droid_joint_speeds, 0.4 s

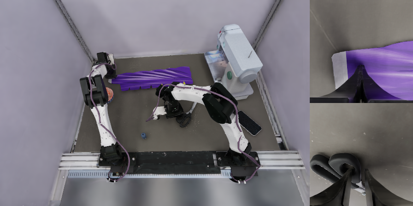R joints 50 124 90 -60 -5 -59, 248 -27 22, -13 2 -99, 94 32 -12, 22. L joints 11 138 108 -26 6 6, 558 402 19, 57 1 -82, 5 -100 2, 0. Camera -179 17 932, 49 9 -87, 2 -100 -10

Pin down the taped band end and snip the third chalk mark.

[0.06, 0.15, 0.18, 0.17, -0.12, -0.02, 0.76, 0.00, 0.00, 0.00, 0.00, 0.00, 0.00, 1.00]
